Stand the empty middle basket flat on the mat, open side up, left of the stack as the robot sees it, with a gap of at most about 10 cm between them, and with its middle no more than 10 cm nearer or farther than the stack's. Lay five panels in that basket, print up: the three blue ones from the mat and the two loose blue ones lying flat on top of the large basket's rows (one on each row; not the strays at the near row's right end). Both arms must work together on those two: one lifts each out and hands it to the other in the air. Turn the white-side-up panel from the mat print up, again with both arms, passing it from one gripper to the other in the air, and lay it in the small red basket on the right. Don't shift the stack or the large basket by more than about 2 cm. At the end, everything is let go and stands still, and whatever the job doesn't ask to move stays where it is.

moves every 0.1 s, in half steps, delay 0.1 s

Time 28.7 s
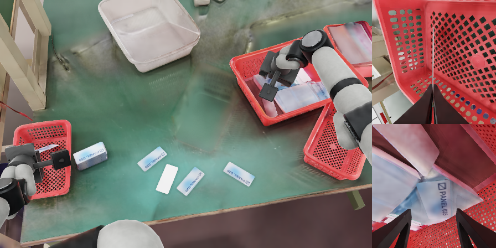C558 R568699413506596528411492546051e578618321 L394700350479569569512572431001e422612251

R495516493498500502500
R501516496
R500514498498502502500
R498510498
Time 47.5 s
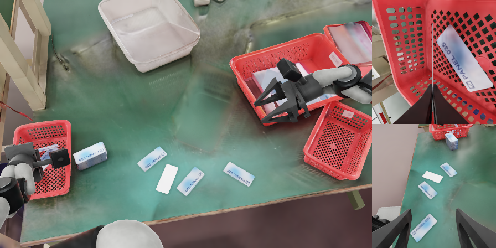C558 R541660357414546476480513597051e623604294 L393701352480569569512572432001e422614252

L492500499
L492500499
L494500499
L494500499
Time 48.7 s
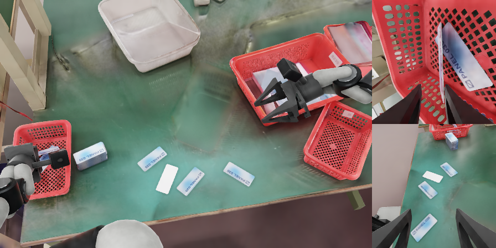C558 R541660357415546476480513597051e623604294 L392702352479569569511572431028e422615252

hold
hold
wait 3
L501490492
L505478485
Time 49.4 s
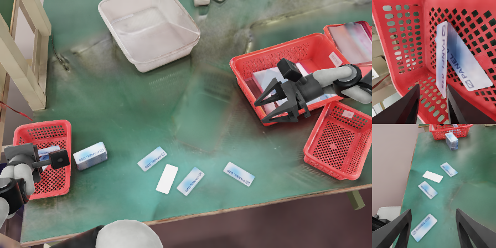C558 R541660357415546476480513597051e623604294 L393701351479569569511572431030e422613252

L507448471
L505418462
L511398472501508506530
L518398481498516510530
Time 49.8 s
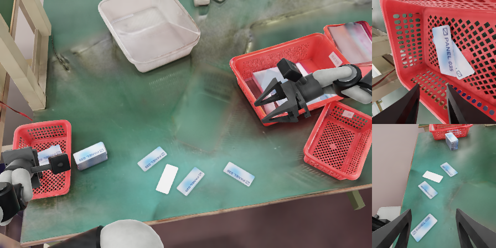C558 R541660357415546476480513597051e623604294 L397693345481571568511570430036e421603247

L557440490489538514518
L588480495482556521500
L608510497478564522500
L614518498476564520500
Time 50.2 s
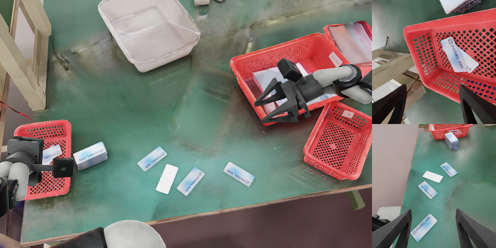C558 R541660357415546476480513597051e623604294 L408684342492575566481563425059e421592244

L609512503478564520500
L615512506480566521500
L614510508480568521500
L614510508480568521500
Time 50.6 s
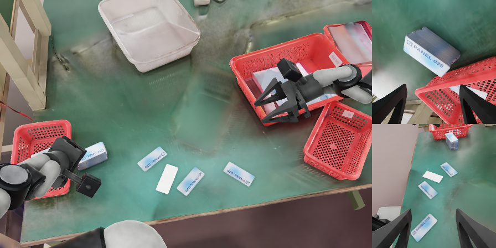C558 R541660357415546476480513597051e623604294 L430689341507586551439544434059e421595246

L612510510480566521500
L616510510480566521500
L616510510480568521500
L612510512480568521500
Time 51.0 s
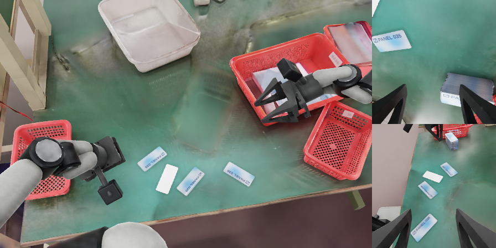C558 R541660357415546476480513597051e623604294 L453693340513595530409524465059e422604254

L611508514480566521500
L616508512480566521500
L614518510482564519500
L605524513483562517500
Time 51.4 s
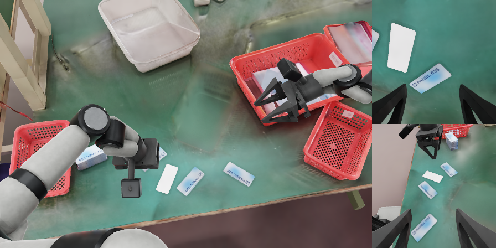C558 R541660357415546476480513597051e623604294 L473697340507599509401507508059e430615271

L578540510488544512500
L555550510495528507500
L526544503497512504500e530520524
L509538494e516508511
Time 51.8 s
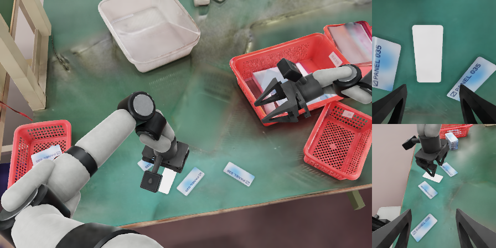C558 R541660357415546476480513597051e623604294 L486705341500600501406499535059e442623285

L502512502
L500498510
L503496507
L503496507
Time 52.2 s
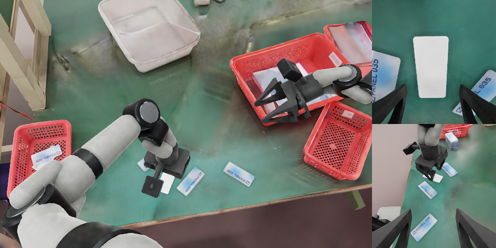C558 R541660357415546476480513597051e623604294 L486709340499600499406500535059e443624285

L501496506
L501496506
L499496504
L499498504
hold
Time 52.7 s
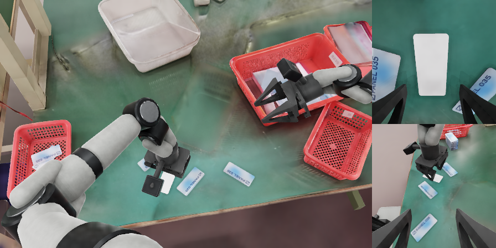C558 R541660357415546476480513597051e623604294 L487708341499600499406500535059e443624285

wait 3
L502504500
L502508500
L504510499498498500500
L502508498
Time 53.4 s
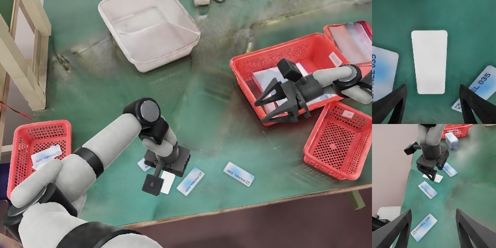C558 R541660357415546476480513597051e623604294 L487708341499600500406499535059e444624286

L503510496
L505512497e502494502
L503516494500498498500e502494502
L501510494
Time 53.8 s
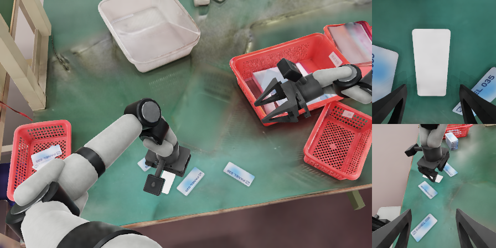C558 R541660357415546476480513597051e623604294 L487710341500600499406500534059e444624286

L500504502
L496506499
L500506498
L498508498
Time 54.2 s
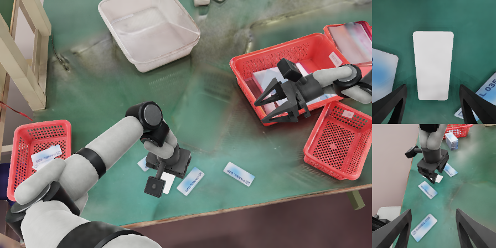C558 R541660357415546476480513597051e623604294 L487711341500600500406500534059e444624286

L498508498
L501508496
L503510494e503496505
L503510494e503494505
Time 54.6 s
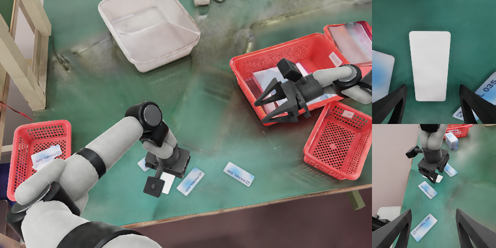C558 R541660357415546476480513597051e623604294 L487712342500600500406500533059e444624286

L501508496
L501508496
L500500500
L500500500
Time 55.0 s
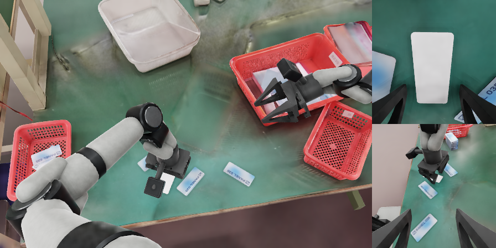C558 R541660357415546476480513597051e623604294 L487713342501600500406501533059e445623287

L501500496
L501500496
hold
L500504498500500500496
L501508496
L501508496498500500489
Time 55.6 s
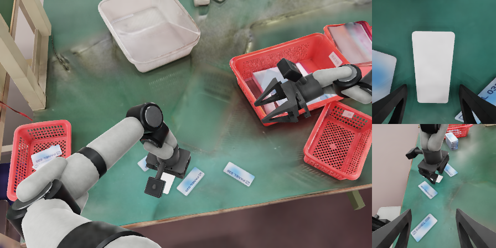C558 R541660357415546476480513597051e623604294 L487713342501600500406501533057e445623287

L500506498498500502492
L501506496
L501504494
L501504494
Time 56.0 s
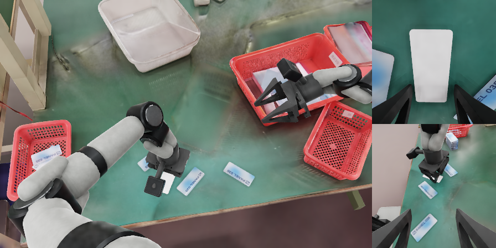C558 R541660357415546476480513597051e623604294 L487713342500600500406500533047e445623287

L501506494
L501504494500500500460
L501504494500500500460
L499504496500500500467
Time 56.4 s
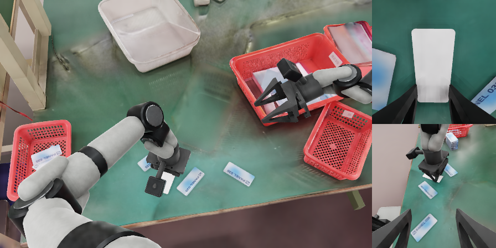C558 R541660357415546476480513597051e623604294 L488713342500600500406500533034e445623287

L499506496500500500467
L499504496500500500467
L499506496
L499506496
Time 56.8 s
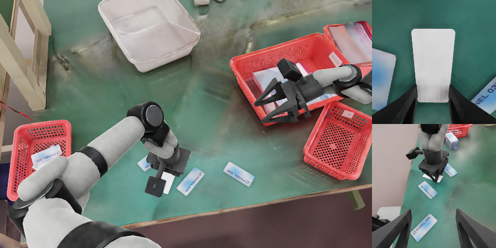C558 R541660357415546476480513597051e623604294 L488713342500600500406500533034e445623287

L499504496
L499504496
L499506496
L499504496
L499504496
L499506496
L499504496
L499504496
R498500500500502502512 L499492496
R498502498502502502512 L499478496
R491502496501500506507 L498452498498500500490
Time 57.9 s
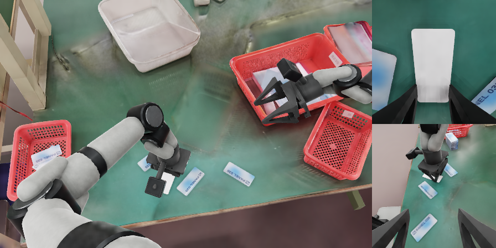C558 R542660357415546476480513597058e623604294 L488712341500600499406501533034e445622287

R490502500501502506500 L497428506498498498490
R480504497500502510500 L500418512490486490490
R475504493500502514500 L502422511481474482490
R471504493499502516500 L504436511470462474490
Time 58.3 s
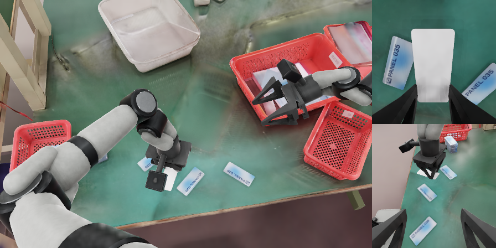C558 R540660357413543477480512597062e623605294 L489701340507599492404509526034e444615288

R467504492499502518500 L510440512463458469490
R461504491500504520500 L514450513461456467490
R457506488500504524500 L520452512462456465490
R455506488499502526500 L521460510462454465490
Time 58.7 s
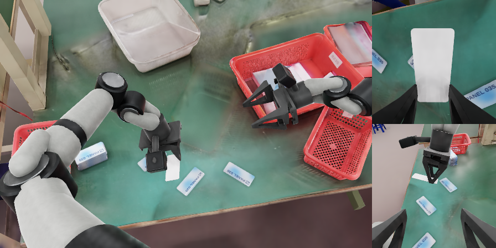C558 R534661355408532477480510597062e622610294 L491691341535590473406533489034e448609293

R449506487499502528500 L520462512461454467490
R451504489499504528500 L520464512462454465490
R455506492499506526500 L522464514462456465490
R458504495500506524500 L522468514462454465490
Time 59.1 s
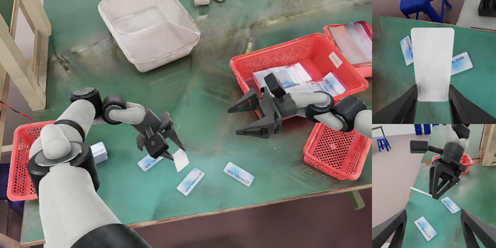C558 R524662352404515477478506597062e619619295 L495684343566568467427545448034e454610296

R460504495500504524500 L521472508460452462490
R466502496500504520500 L512480500458452464490
R468502494501504518500 L506480503458452464490
R472502497501504518500 L509474506458452464490
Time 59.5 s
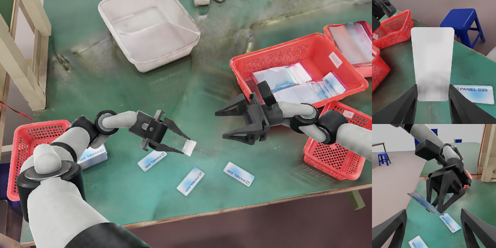C558 R517662350402500478478503598062e616628295 L499678345589539478462540417034e449614291

R476504498499504516500 L511474506458452462490
R478506496500502512500 L509476508461454467490
R480502497500502510500 L506478509463456469490
R486502500501502508500 L505480509470464474490
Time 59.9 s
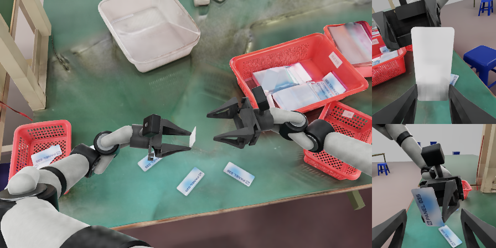C558 R512662349403491479479501598062e613634295 L502674346599513501499517401034e441615283

R490502498501502508500 L503482509478470478490
R494502501501502506500 L501486506486478485490
R494502499 L501490504490486490490
L497494506495492495490
